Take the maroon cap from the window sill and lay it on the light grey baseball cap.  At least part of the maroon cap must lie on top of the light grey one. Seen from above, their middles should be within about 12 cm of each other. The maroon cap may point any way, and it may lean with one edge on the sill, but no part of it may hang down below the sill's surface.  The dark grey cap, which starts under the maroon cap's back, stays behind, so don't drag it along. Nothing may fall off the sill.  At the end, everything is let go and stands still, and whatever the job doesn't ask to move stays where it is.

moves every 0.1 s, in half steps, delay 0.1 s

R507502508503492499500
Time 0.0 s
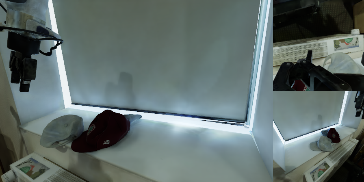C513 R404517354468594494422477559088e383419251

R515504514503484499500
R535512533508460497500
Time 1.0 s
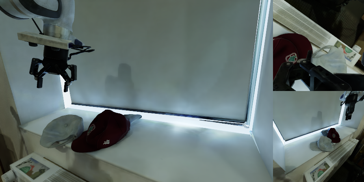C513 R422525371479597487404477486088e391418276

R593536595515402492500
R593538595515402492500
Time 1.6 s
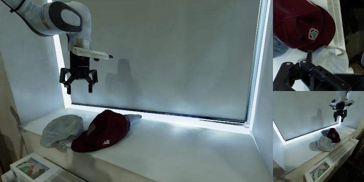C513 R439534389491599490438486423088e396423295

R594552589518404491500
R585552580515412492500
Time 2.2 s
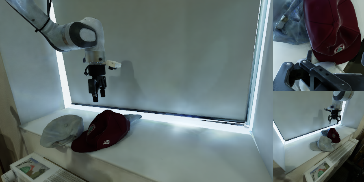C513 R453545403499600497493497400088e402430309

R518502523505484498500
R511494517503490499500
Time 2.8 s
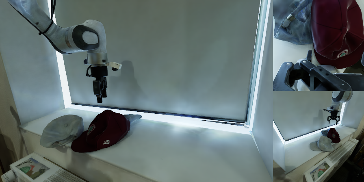C513 R455547406500600499502499400088e403432311

R506498505
R505500503
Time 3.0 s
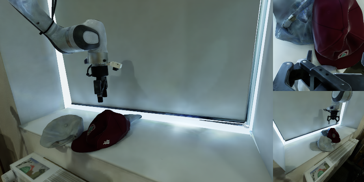C513 R456546406500600499502499400088e403432311

hold
hold
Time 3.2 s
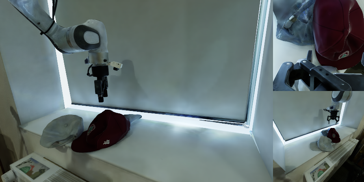C513 R456546407500600500503500400088e404432311

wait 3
R496516498
R495534497
R495570497500498500500
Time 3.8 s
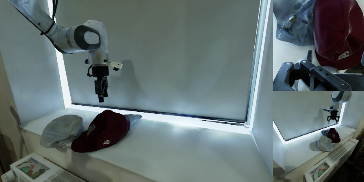C513 R456547407500600499503499400088e404433311

R494600499503496499500
R495610497
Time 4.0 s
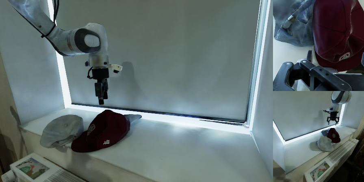C513 R456551407500600499504499400088e404434313

R496606495
R496584495
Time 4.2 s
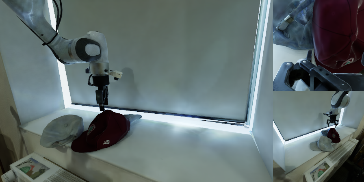C513 R456559407501600499505499400088e405436316

R496564498
R496546498
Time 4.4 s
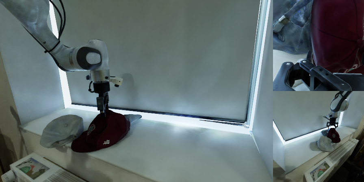C513 R456566406501600498505498400088e406439318

R496538500
R494518499
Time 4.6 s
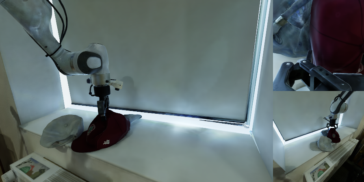C513 R456570406501600498506498400088e407440320

R494504499
R494496499503502504460
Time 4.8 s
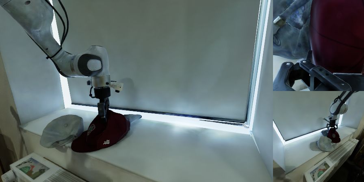C513 R456572406501600498506498400088e407441321

R494494499504502502460
R494494499503502504460
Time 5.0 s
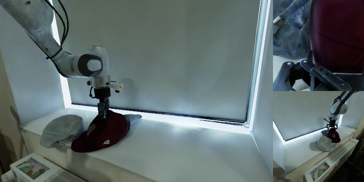C513 R456572406501600498506498400083e408441321

R494494499503502504460
R494496499503502504460
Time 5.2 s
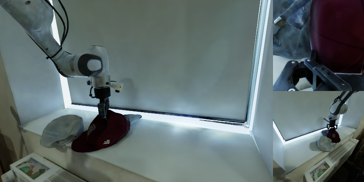C513 R456572407501600498506498400078e407441321

R493496496503502504460
R493496496503502504460
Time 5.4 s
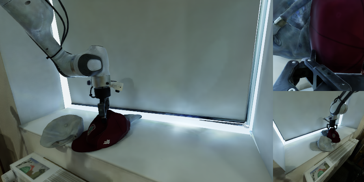C513 R456572407501600499506499400077e408441321

R493498496
R493498496
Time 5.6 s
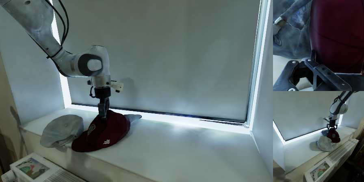C513 R456571407500600499505499400077e408441320

R493498496
R493498496
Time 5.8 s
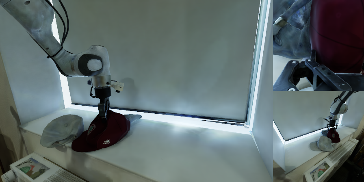C513 R456571407500600499505499400076e408441320

R494498495
R497498496
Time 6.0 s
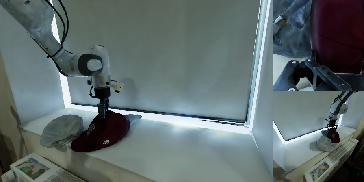C513 R456571407500600500505500400076e408441320

hold
hold
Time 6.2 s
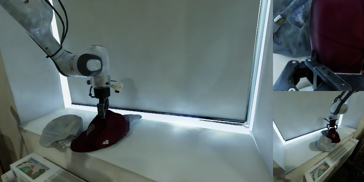C513 R455571406499600500505500400076e407441320

hold
hold
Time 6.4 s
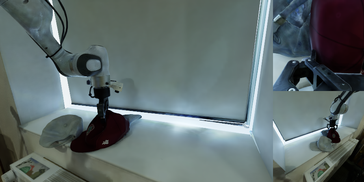C513 R455571406499600500505500400076e407440320

hold
R504490502500500496490
R504482502501500494490
R508474502502500487490
R513470502502500483490
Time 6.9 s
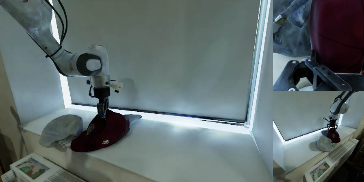C513 R455570407500600501505501400076e407440319

R521468499500500478490
R526468498499502475490
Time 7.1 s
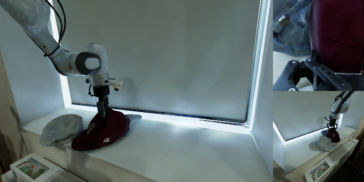C513 R456569407503600502506502400076e406439319

R535476498498502481490
R540486500497504487490
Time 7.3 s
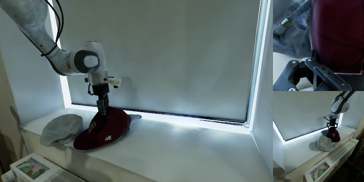C513 R457567407507600502507502400076e405438318

R536482500497504492490
R533476501497504492490
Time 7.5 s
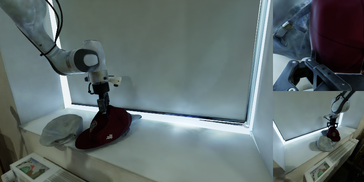C513 R459566407509600502506502400076e405437318

R524442506499502493490
R518412505498502495490
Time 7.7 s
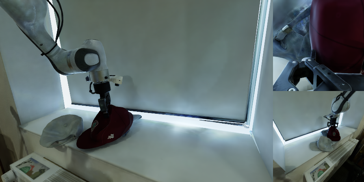C513 R460564407510599503506502400076e405437317

R495382504496502495490
R472364502493502496490
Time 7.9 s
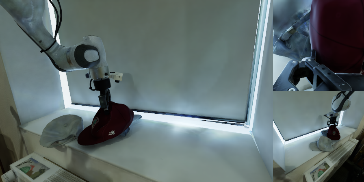C513 R461559408510599504506504400076e404435315

R421388505496510503490
R376420510500520509490
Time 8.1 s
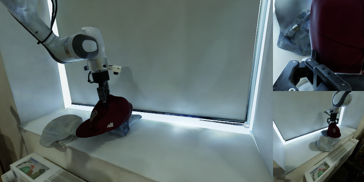C513 R459550409510599505506504400076e402432311

R339460512506530519490
R317490510509538527490
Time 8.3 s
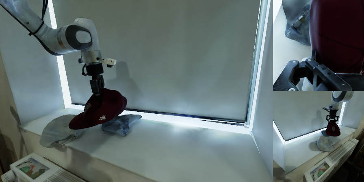C513 R450543411508600506502506400076e400429308

R315504506511544531490
R320508509514546530490
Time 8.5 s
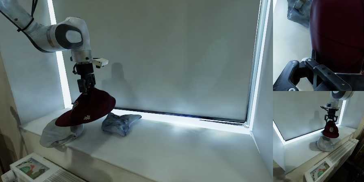C513 R435542412501600508494508401076e397427305

R340512510514540525490
R356516509512532520490
